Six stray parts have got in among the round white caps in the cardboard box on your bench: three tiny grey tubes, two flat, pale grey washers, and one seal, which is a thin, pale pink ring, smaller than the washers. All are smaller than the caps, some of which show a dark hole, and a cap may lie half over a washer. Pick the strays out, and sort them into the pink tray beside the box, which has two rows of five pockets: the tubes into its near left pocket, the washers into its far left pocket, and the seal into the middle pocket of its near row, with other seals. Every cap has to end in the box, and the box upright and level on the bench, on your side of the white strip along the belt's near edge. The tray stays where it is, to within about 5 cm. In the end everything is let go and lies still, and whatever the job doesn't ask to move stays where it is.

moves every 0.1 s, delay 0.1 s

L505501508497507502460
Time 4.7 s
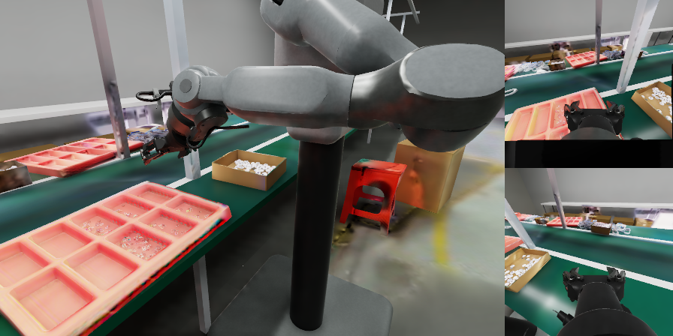C521 R546555576420559511516503599090e630536478 L437555410447560560577504564089e557509330

L510503516494514504460
L514505519492518504460
L514505519492518504460e469479474
L513504520492517504466e467479475
L514504520492517504479
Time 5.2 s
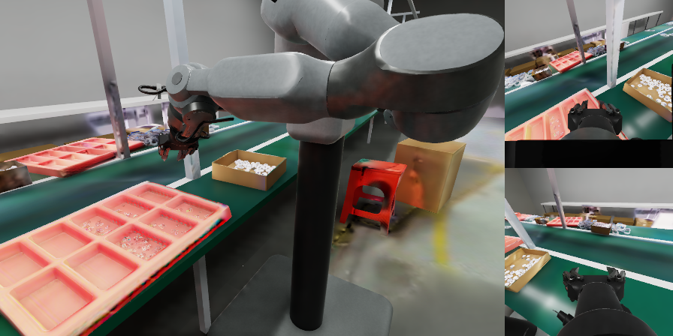C521 R546555576420559511516503599090e630536478 L442557418459564564590517541028e547504323

L515503520493518504493
L515504520493518504500
L514505520492518504500
L514504520492518504500
L512502520493518505500
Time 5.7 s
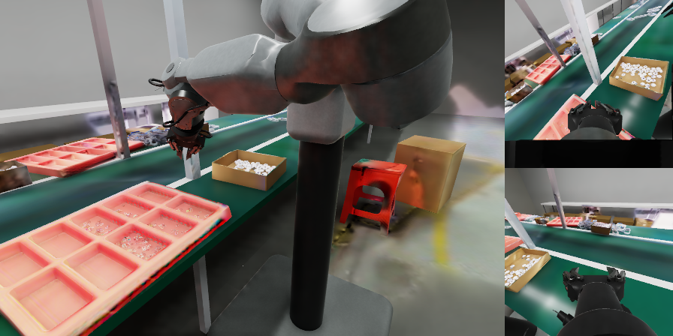C521 R546555576420559511516503599090e630536478 L448559428474571565596528508014e528497315

L513503520493517505500
L513503521493517504500e446483497
L513503521492518504500e440480500
L512504519492518505500
L512504519492518505500
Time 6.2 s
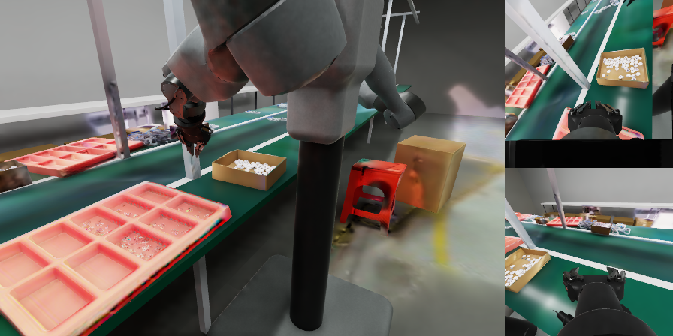C521 R546555576420559511516503599090e630536478 L454560438487578561590535474014e500487315

L511505519492517504500
L511505518492517504500
L510506516492517505500
L509507513490518506500
L511509514490519505500
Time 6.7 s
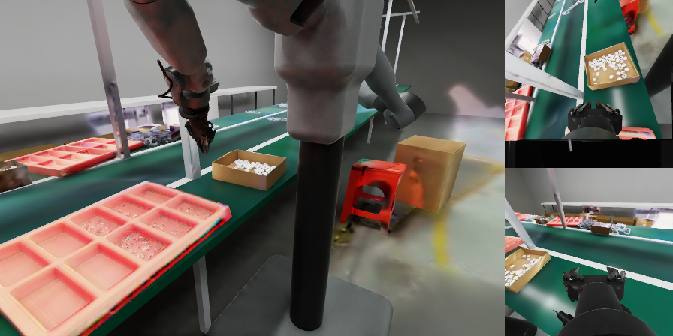C521 R546555576420559511516503599090e630536478 L459562449498585553574536444014e460455333

L510506519492518504500
L509505519492517504500
L509505520493517505500
L508506520493517505500
L507506519492517505500
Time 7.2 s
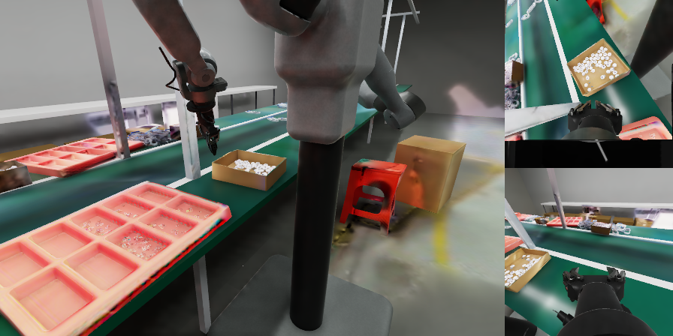C521 R546555576420559511516503599090e630536478 L465565458505592539549531419014e442439365

L506505520492517505500e490483561
L506505521492517505500e494484561
L506505521493517504500
L506505521493517504500
L505507521492517505500
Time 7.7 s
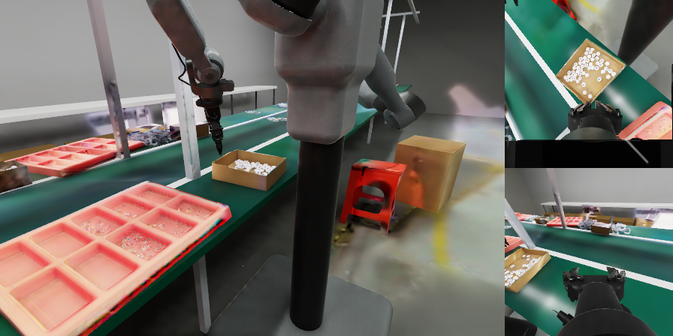C521 R546555576420559511516503599090e630536478 L470567468507597523519521404014e438432394

L505508522493517505500
L504510520493517505500
L504512518493517505500
L504515516493517504500
L502515511493514504500e500520526
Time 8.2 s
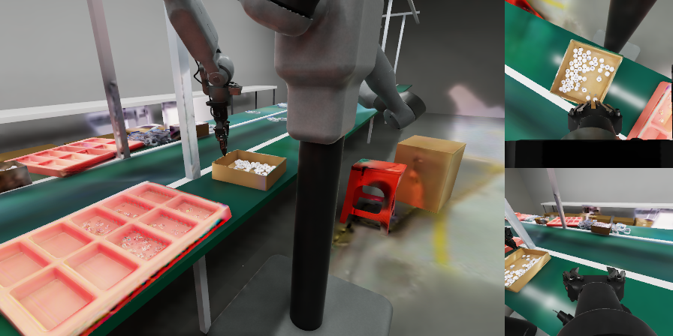C521 R546555576420559511516503599090e630536478 L473573477503600508487508401014e441431419

L500512507495510503500e494523511
L503511505498505500500
L501510503499503500500
L500509501e493518498
L500508500499502501500e491520494
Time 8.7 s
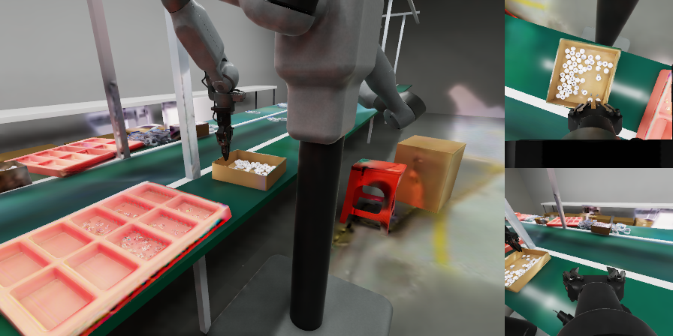C521 R546555576420559511516503599090e630536478 L473578480500600501473501404014e441438427

L501507500
L502506501500501500500
L500506501499501500500
L500506500e494517495
L499504500e494515493
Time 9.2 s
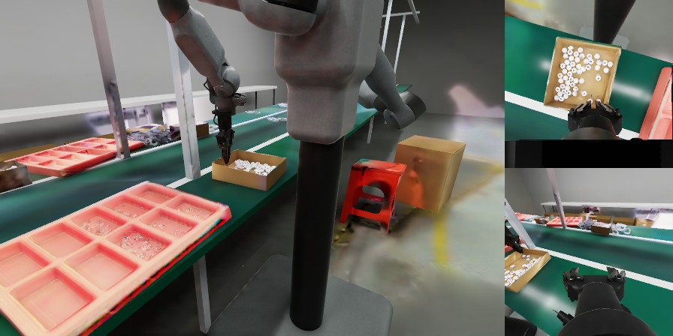C521 R546555576420559511516503599090e630536478 L473582480499600499469499405014e439445426

L501502500
hold
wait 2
L502502501
L503504502
L504505502
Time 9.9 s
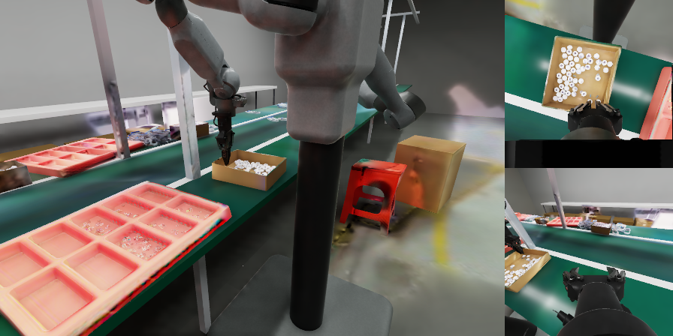C521 R546555576420559511516503599090e630536478 L474583480499600499470499404014e438449425

L504504503e496516497
L504504503e495518495
L505505502
L504505502
L504505502
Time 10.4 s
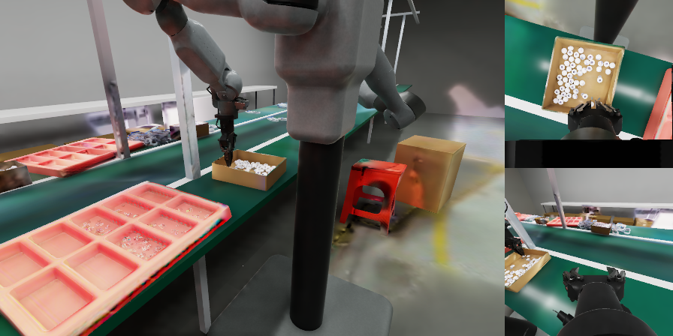C521 R546555576420559511516503599090e630536478 L476585480499600499470499404014e437454425

L503504502e497514497
L502504502e496516494
L501505501
L500504501
L499505500
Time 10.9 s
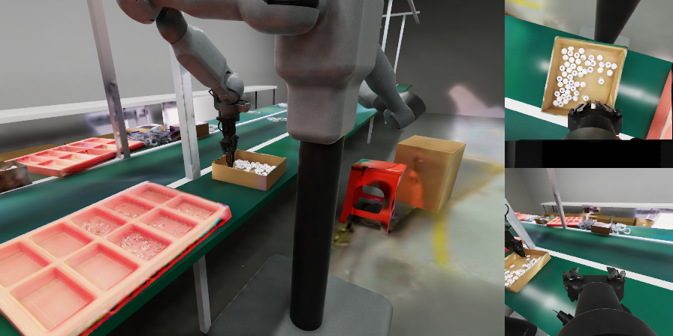C521 R546555576420559511516503599090e630536478 L477587481499600499470499405014e436458424

L499506500e498513496
L499506499e497514495
L501504500
L500503501
L499503500
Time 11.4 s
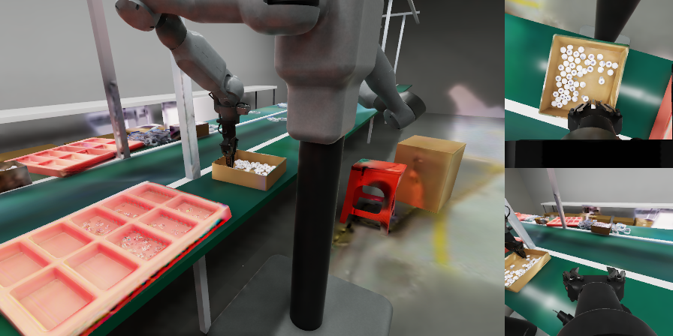C521 R546555576420559511516503599090e630536478 L477589481499600499470499405014e435462423

L500503500
L500504500e498512495
L499504500e498513495
L500504500
L500503501
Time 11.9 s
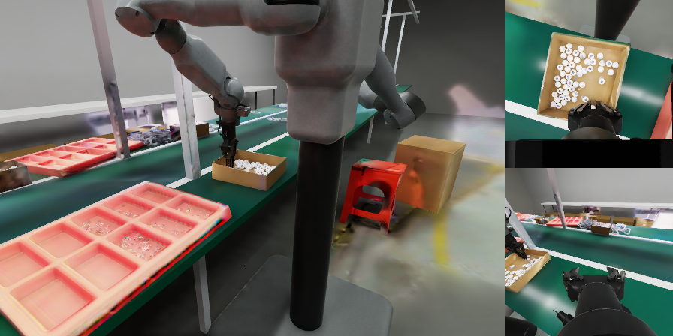C521 R546555576420559511516503599090e630536478 L477591481499600499470499405014e435465422

L500503500
L500503500
L500500500
hold
L500499500
L500499499
hold
L500500500
L500502500
L500501499500500500486
L500501499500500500486
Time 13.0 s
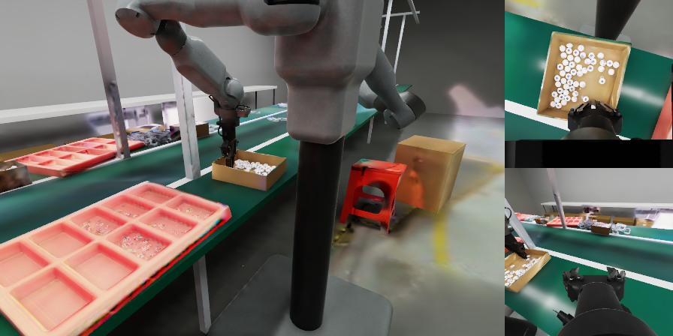C521 R546555576420559511516503599090e630536478 L477591481499600500470499404010e435466421

L500501499500500500493
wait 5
L500495500
L500489500
L500474500
L500462502e497483487
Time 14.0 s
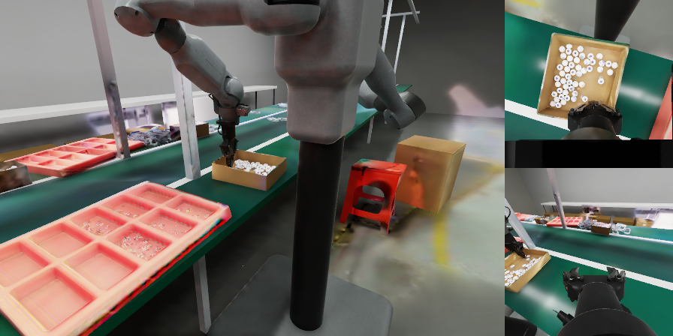C521 R546555576420559511516503599090e630536478 L477589480499600499471499404003e434464420

L500458504e498481486
L502459504
L501474503
L500490503
hold
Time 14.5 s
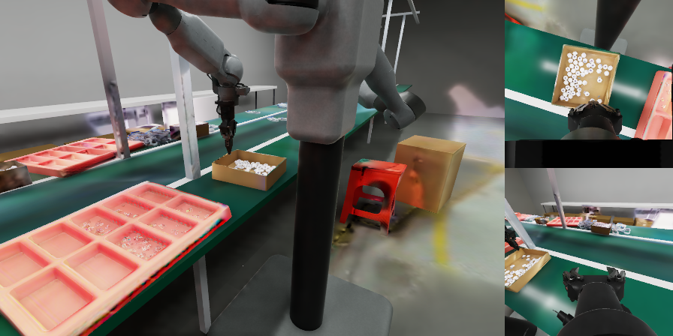C521 R546555576420559511516503599090e630536478 L476573481499600500471500404003e433456415

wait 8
L495500487500502500497
L489500474499503500497
L485501467498503501497
L486501467499503501497
L487501467499503500497
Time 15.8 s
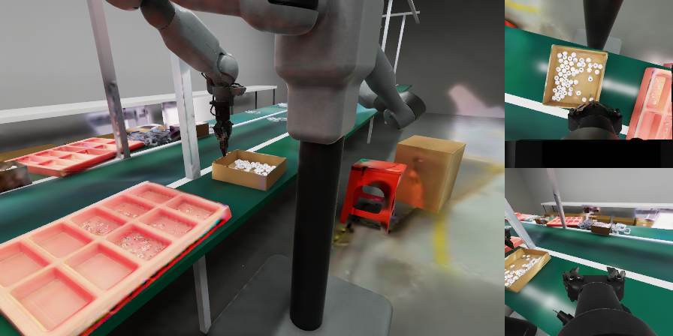C521 R546555576420559511516503599090e630536478 L472572472499600499467498406003e432454406

L487501466499503500497
L486500467499504501497
L486500466498504501497
L487501467499503500497
L487501468499503500497
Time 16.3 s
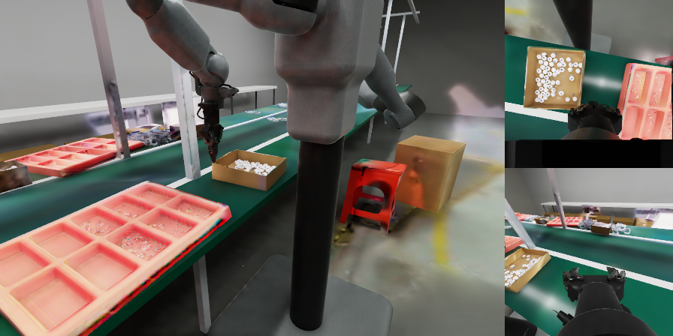C521 R546555576420559511516503599090e630536478 L464572455497600497460496408003e433450390

L487501466499503500497
L486500467499503500497
L486501466498503500497
L487501468499503501497
L487501468499503501497
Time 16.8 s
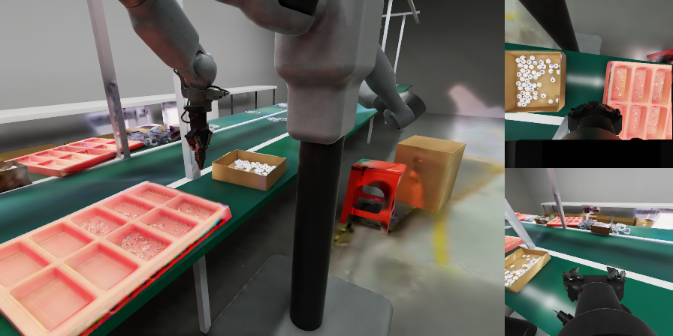C521 R546555576420559511516503599090e630536478 L457572439496600495454494411003e437448371

L488501467499503500497
L487500468499502500497
L487500467499502500497
L486501468499503500497
L487501468499503500497
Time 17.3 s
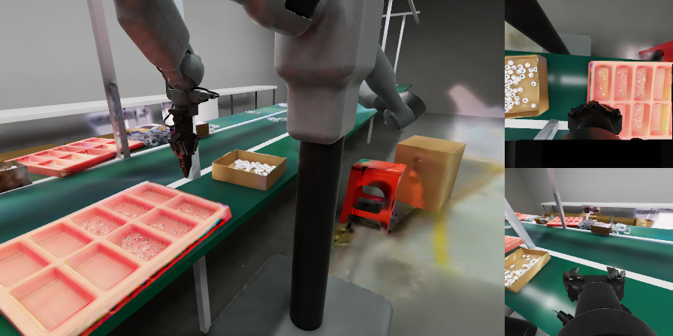C521 R546555576420559511516503599090e630536478 L449572423495600493449492414003e445449352

L486501468499502500497
L486501468499502500497
L485501467499502501497
L485501468499502501497
L485501469499502500497
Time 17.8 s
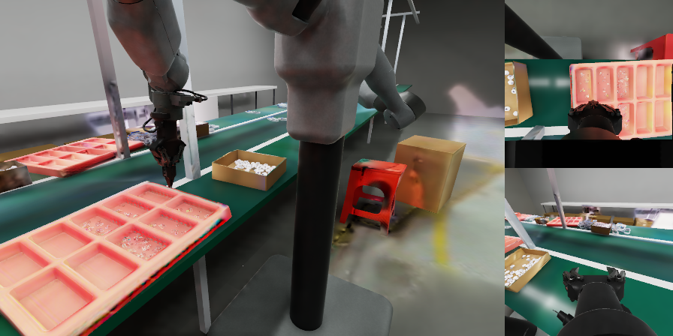C521 R546555576420559511516503599090e630536478 L443572406494599492443490418003e459456333

L484502471498502500497
L490501482500500501497
L489499477501502501497
L487499467500503501497e497428516
L484500459497502501497e498434520
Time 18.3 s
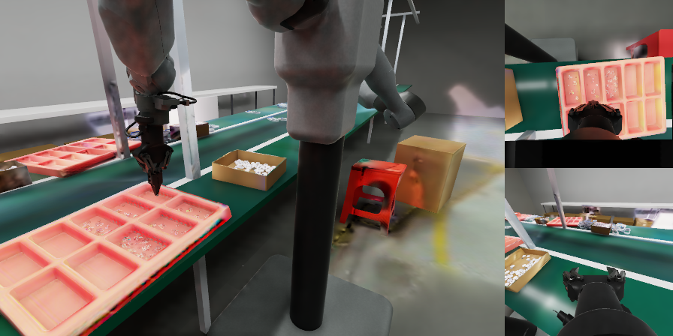C521 R546555576420559511516503599090e630536478 L437573396493600493439490421003e467453327

L483500460497502501497
L485502463498502500497
L484501463498502501497e498467519
L483501464498503501497e494466524
L485502461497504500497
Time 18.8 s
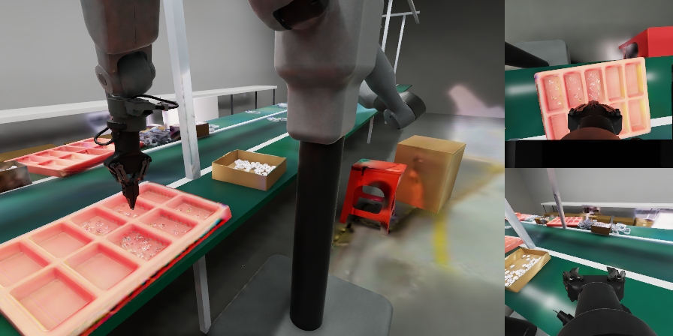C521 R546555576420559511516503599090e630536478 L429572379491599491435488425003e467430335

L486505462498503500497
L484504463498502501497e493486517
L483504464498502501497e491487519
L484505462497503500497
L486508463498503500497
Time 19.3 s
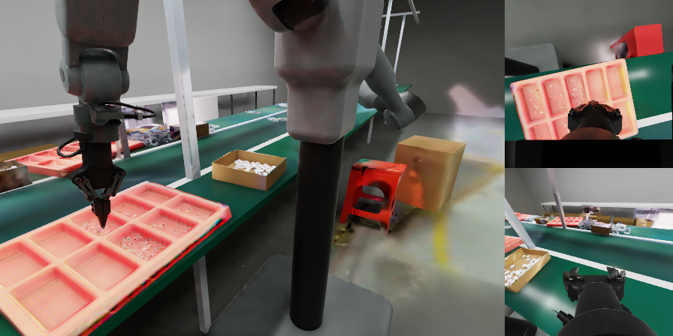C521 R546555576420559511516503599090e630536478 L421574362490599489430486430003e464423342

L484508464498503501497
L486512465498502501497
L487514467498502501497e491510502
L493509479e493506503
L494510482499502500497
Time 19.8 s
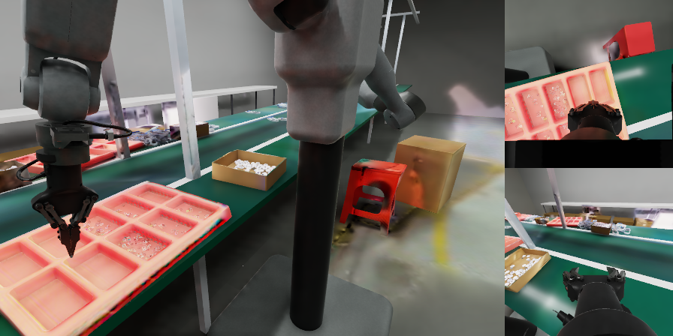C521 R546555576420559511516503599090e630536478 L414579347488599488427483434003e462426342

L494513484
L494514482499501500497
L495509488
L496509493
L497509496500501500497
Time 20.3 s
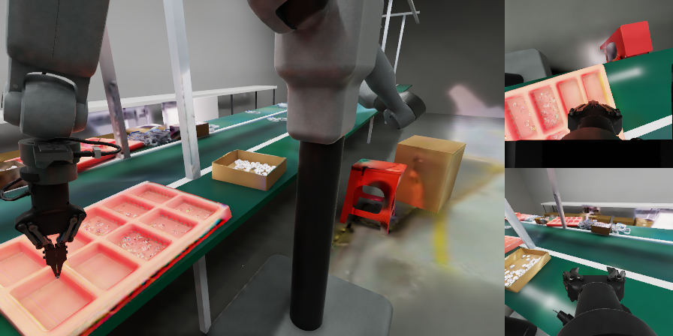C521 R546555576420559511516503599090e630536478 L412584341488598487426482436003e460431341

L499510496
L498508496
L498507496
L498506497
L499506497
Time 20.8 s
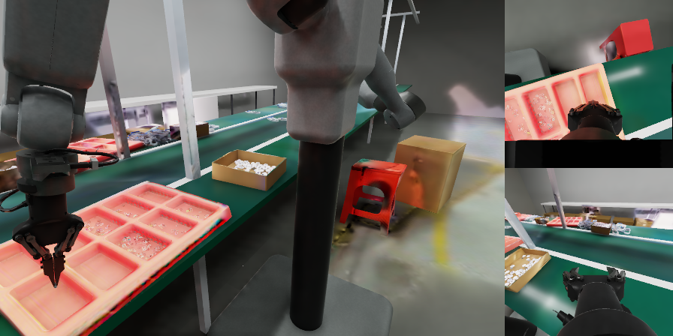C521 R546555576420559511516503599090e630536478 L411588340488598487425482436003e459435339

L499506496
L499505497
L500503498
L500501498
L501501498
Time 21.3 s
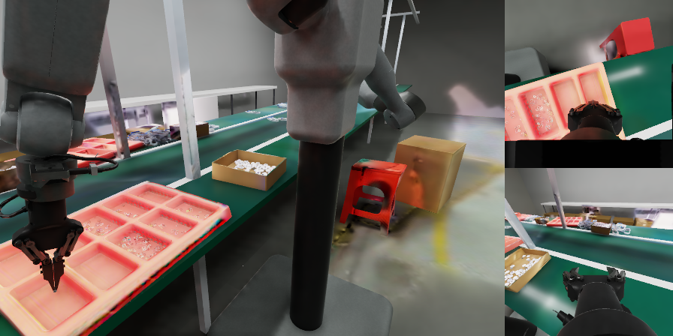C521 R546555576420559511516503599090e630536478 L411590339488598487425482436003e459436339

L501501498
L501501498
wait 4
L500500500499501500522
L500500500499501500522
L500500501500500500517
L500499500500500500505
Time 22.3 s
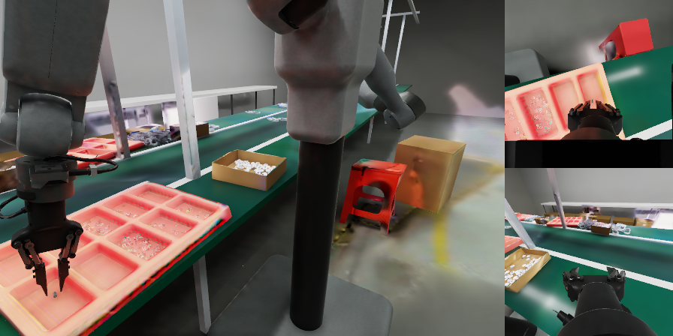C521 R546555576420559511516503599090e630536478 L411590338488598486425482437023e459435339

hold
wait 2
L501482502
L502465503
L502452506
L506450507
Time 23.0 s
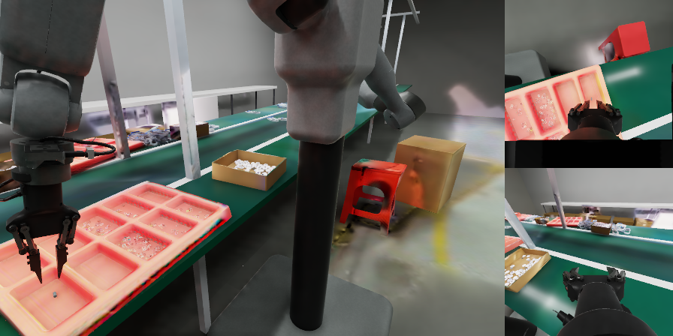C521 R546555576420559511516503599090e630536478 L411581339488598486425482437023e460428343

L507457508
L506464507e513467520
L505481505e506482513
L502494501
L502501501
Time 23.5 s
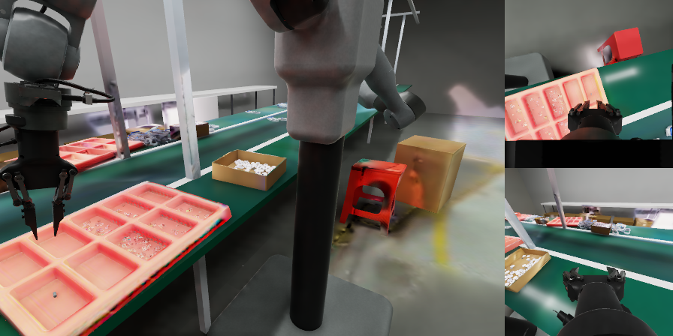C521 R546555576420559511516503599090e630536478 L413564342488598486425481437023e466412351

hold
hold
hold
L506501514501500500490
L512502526501499500490
L515502533501500499492
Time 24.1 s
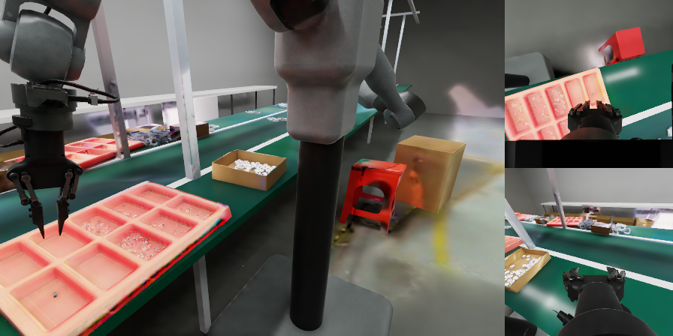C521 R546555576420559511516503599090e630536478 L415564345488598486425482436019e466412351

L515502534
L515502534501500499500
L516502534
L515502532501500499500
L516502532
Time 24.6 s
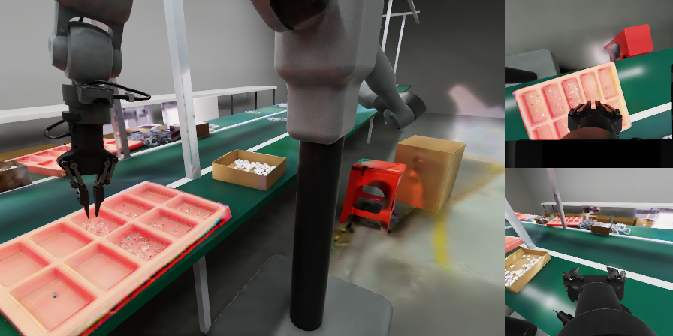C521 R546555576420559511516503599090e630536478 L422565361489599488426484435014e466411352

L517503532501500498500
L517503534e493501508
L516503533501501499500e491501510
L516503532501501499500
L516503532
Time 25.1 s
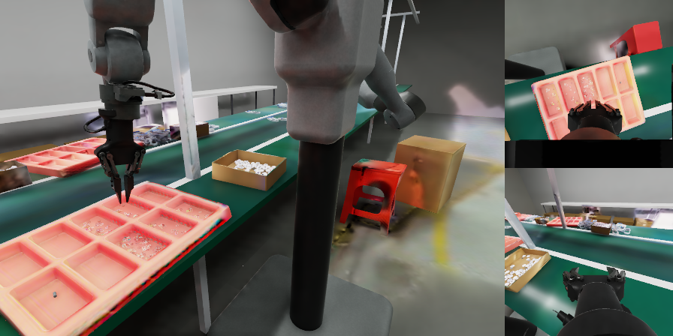C521 R546555576420559511516503599090e630536478 L430566379490599490426486434014e463412355

L517503533501500499500
L518503533
L517503532501501498500e487504514
L517503533e486503516
L515502532501500499500
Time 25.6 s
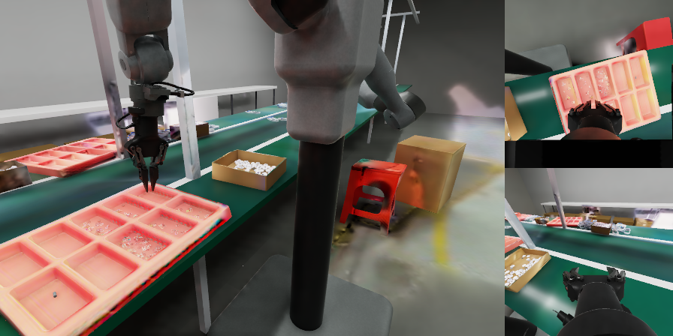C521 R546555576420559511516503599090e630536478 L437567393492599491427488433014e459415358

L516503533
L515503532
L516503532501501499500
L516502532
L515502532501501499500
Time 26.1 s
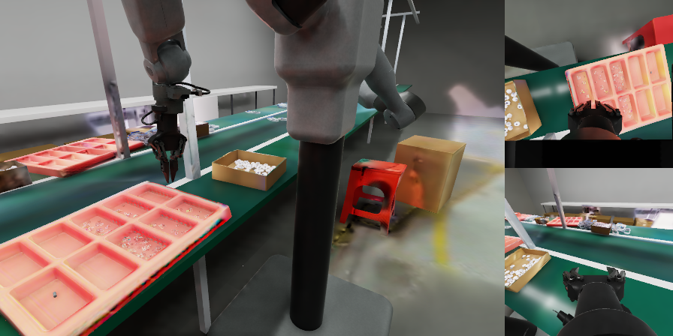C521 R546555576420559511516503599090e630536478 L445568410493600493427490432014e452418366

L516503533
L516503532501500499500
L516503532
L515503531
L514503532501501499500e489510524
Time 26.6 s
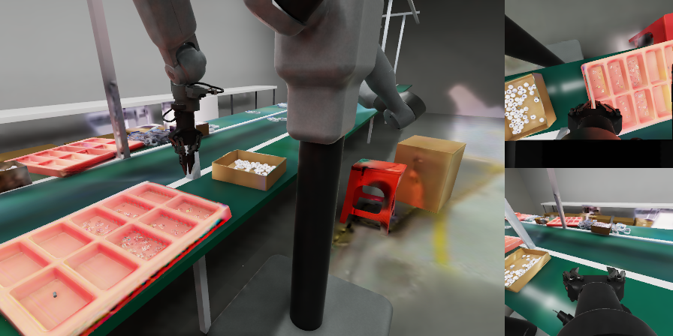C521 R546555576420559511516503599090e630536478 L453569426495600495428493431014e445421379

L514502533e490511523
L512502533501500500500
L513503533502500500500
L513503533
L514503532501500499500
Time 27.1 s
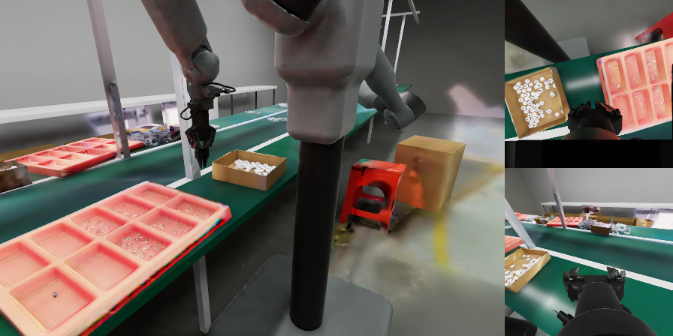C521 R546555576420559511516503599090e630536478 L461570443496600497428495431014e441426394

L513503533
L512503533
L513502534501500500500
L513502534e498512524
L513503533502500499500e497514523
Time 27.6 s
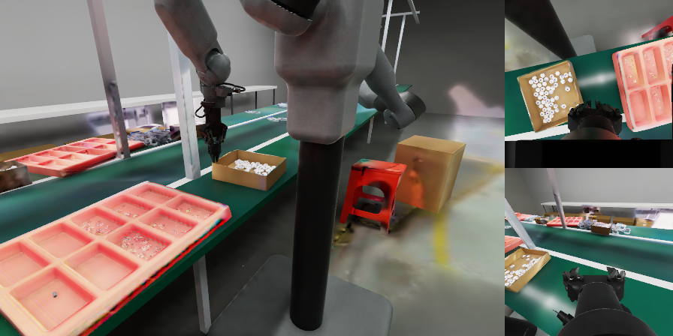C521 R546555576420559511516503599090e630536478 L468571459497600498428496430014e440430409

L514504534
L513505532
L507503521
L505509515501499500500e494521505
L505514513e492527504
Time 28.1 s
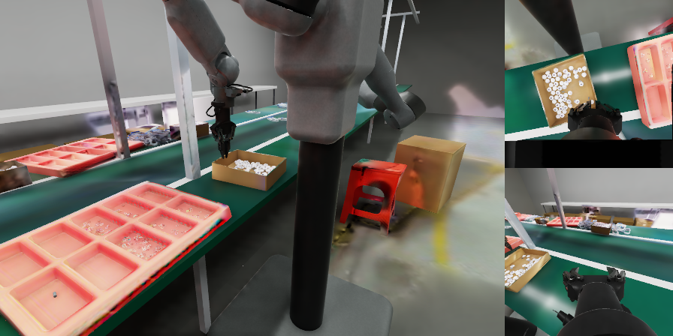C521 R546555576420559511516503599090e630536478 L474573471498600499428498430014e440435419

L507515514
L503508510
L500508505
L499510501e494518495
L500511500e493521493
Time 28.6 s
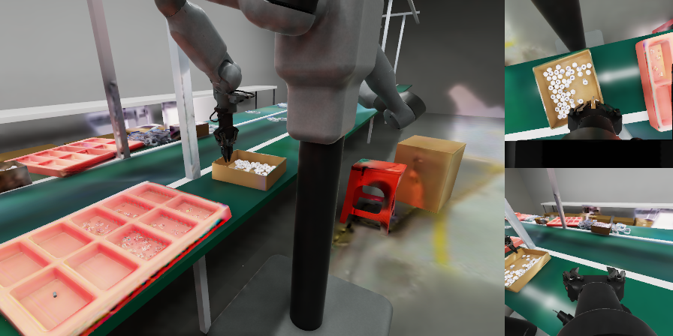C521 R546555576420559511516503599090e630536478 L475578475498600500429499430014e438443421

L501509501
L500507502
L499507501
L500507501e496513496
L500507500e496514495
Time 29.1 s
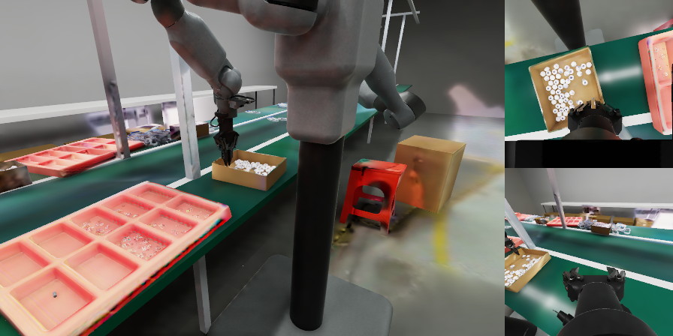C521 R546555576420559511516503599090e630536478 L475582475498600500429499430014e436449420

L500505501
L500503501
hold
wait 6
L498511500
L497522499
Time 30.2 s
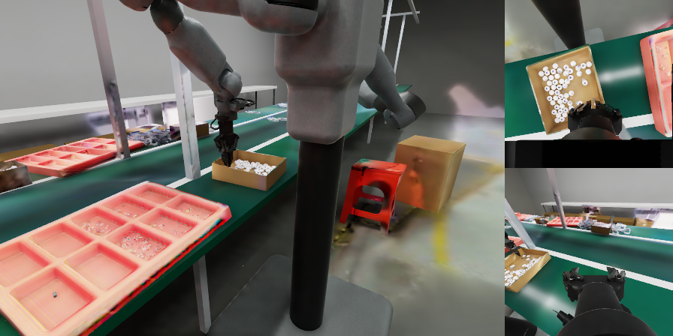C521 R546555576420559511516503599090e630536478 L475585476498600500429499430014e435454419

L498520497
L499512498e497515496
L500506500e497512494
L501504499
L501502500500500499486
